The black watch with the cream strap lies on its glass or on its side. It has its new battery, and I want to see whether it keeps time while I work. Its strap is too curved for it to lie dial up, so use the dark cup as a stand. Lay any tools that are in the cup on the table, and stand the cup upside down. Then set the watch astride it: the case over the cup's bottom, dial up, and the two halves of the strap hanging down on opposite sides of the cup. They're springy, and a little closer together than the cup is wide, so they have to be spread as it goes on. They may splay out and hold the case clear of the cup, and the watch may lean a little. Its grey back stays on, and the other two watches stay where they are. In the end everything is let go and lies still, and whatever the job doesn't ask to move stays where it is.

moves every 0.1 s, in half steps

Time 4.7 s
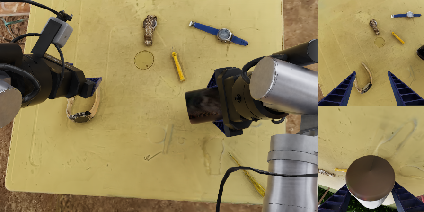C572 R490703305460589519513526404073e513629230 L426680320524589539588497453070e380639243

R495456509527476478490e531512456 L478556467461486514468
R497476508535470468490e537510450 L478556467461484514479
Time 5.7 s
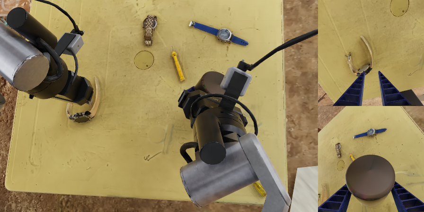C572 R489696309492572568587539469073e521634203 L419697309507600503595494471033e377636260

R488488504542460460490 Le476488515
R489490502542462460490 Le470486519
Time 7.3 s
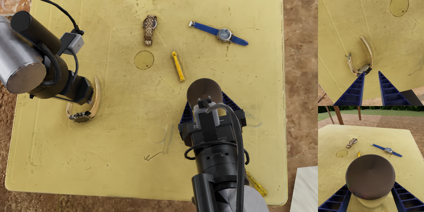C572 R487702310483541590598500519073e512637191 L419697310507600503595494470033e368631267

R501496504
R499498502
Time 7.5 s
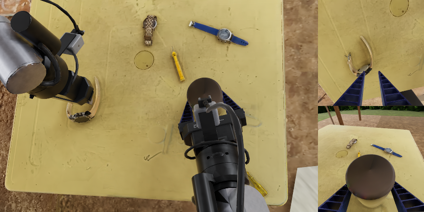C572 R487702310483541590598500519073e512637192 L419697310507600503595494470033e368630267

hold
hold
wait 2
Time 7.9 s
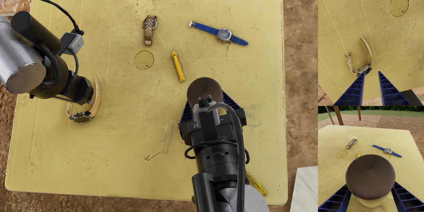C572 R487702310483541590598500518073e512637192 L419697310507600503595494470033e368630267

R500500500500500500531 L501510498
R500500500500500500531 L503522499501500503500
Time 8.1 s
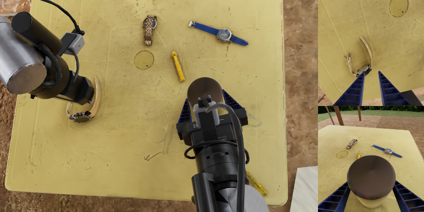C572 R487702310483541590598500519090e512637192 L419698310507600503595494470033e368631267

R501500498498500499523 L503544499
R501500498498500499505 L504560499501500504500e507500505
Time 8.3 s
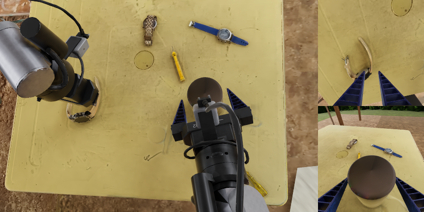C572 R487702310483541590598500519103e513636191 L420703310506600504595495471033e369631267

R501486496 L500558500e505500508
R503470492 L497550501
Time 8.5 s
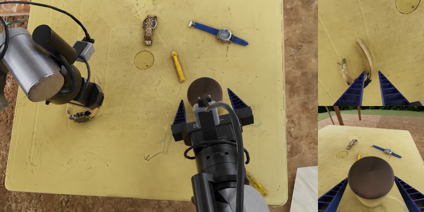C572 R487700310483541590598500518103e514636191 L420708310505600504595496471033e370631267

R502442488 L500534500
R500422483 L501520498
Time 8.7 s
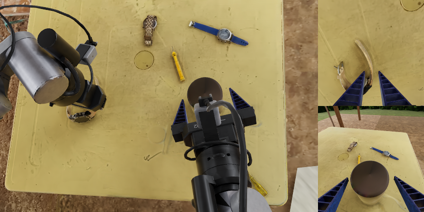C572 R488694308484542589598500518103e519634189 L420712310505600504596496471033e371631267

R496430488 L499510502500500500468
R495450492 L499504502500500500468
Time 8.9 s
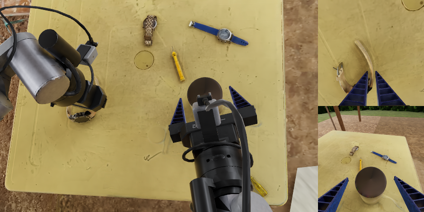C572 R488687307483541590598500518103e523632187 L420712310505600504596496471012e371632267

R498478495 L500500500500500500482
R499494497
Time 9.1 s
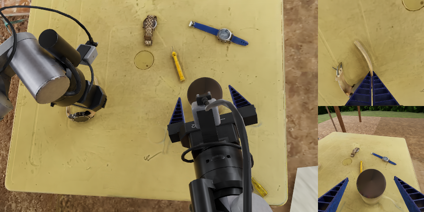C572 R487685307483541590598500518103e524632187 L420712310505600504596496471004e371632267

hold
hold
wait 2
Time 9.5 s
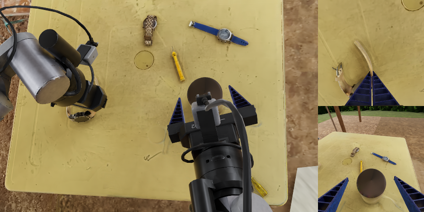C572 R487685307483541590598500519103e524631187 L420712310505600504596496471004e371632267

hold
hold
R488478504500502513494 L500488500
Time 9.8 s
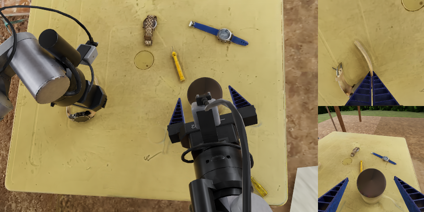C572 R487685307483541589598502518102e525631187 L420712310505600504595497471004e371631267

R478458507499504527494 L500476500
R458420517497506550490 L509452505501500498497
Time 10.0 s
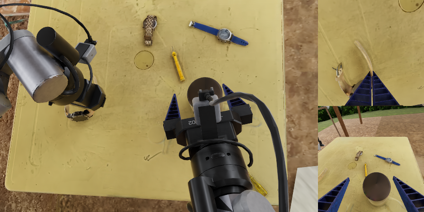C572 R484679308479540589597516516097e526631188 L420709310505600503596497471004e370631268

R444394520495508566493 L517434511501502496497
R437410526498508570490 L547422534505504491497
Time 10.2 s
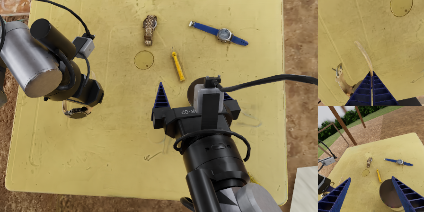C572 R477669310472535589591540513091e528630190 L423702311506600504595495470004e371630270

R442448524496510569493 L568418548509506488497
R441480521495510573490 L588412557510506484497e531474567
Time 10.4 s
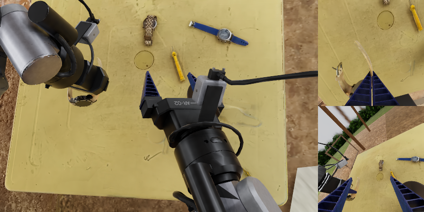C572 R471664313466528590577563509085e526631191 L431693316511599506594492468004e374629275

R441496521494510575493 L595412560508508484497e537466575
R444508520491512573492 L592416563510510484497
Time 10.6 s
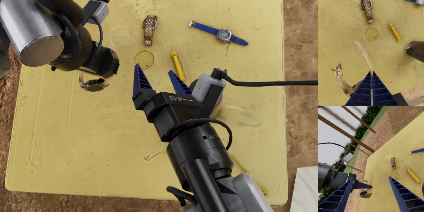C572 R464663315463520591557582505079e521634193 L441684323517598509593487464004e378625282

R441508521493510572495 L587420559507508486497
R455508513496508554500 L585422554507506486497
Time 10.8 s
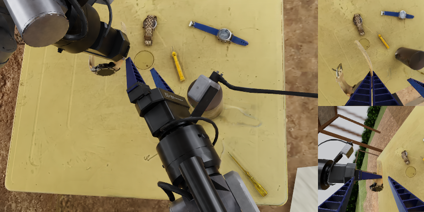C572 R459663317462512592535594502076e516636194 L449676328522597511591484461004e383622288

R469510508494506534500 L584422556507506486497e541454557
R482506502496502518500 L566442541505504487497e525456547
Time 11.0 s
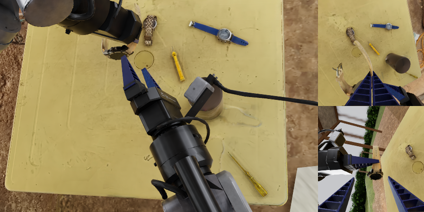C572 R456663318463509592525597500076e513637195 L458668333528595513589479459004e387618293

R496506501 L536464530505502493497
L517486511
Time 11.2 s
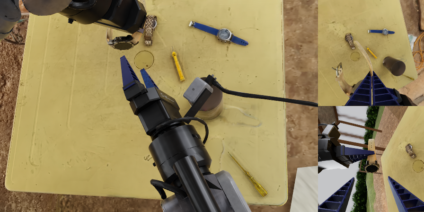C572 R456664318462510592525597500076e513637196 L460665336530594514588478458004e389616295

L508494503
hold
